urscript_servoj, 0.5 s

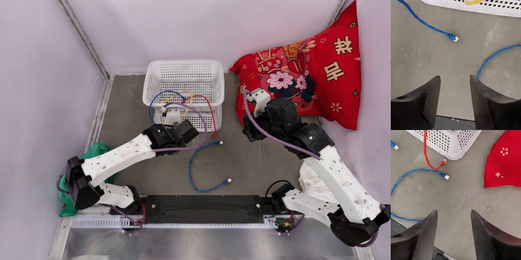R joints 33 56 71 -54 2 0, 225 -163 278, 66 41 -63, 53 -85 0, 46. L joints -57 77 69 -63 -38 -56, 219 127 176, 65 13 -75, 13 -99 -6, 40. Camera -160 5 951, 49 4 -87, 0 -100 -4
servoj([0.5834, 0.9725, 1.2474, -0.9376, 0.0294, 0.0052]) # right
rq_move(119) # right
servoj([-0.9952, 1.3515, 1.2032, -1.0923, -0.6636, -0.9732]) # left
rq_move(136) # left

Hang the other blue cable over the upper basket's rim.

rq_move(118) # right
servoj([-1.4502, 1.2442, 0.7793, -0.7958, -0.7246, -1.5121]) # left
rq_move(121) # left
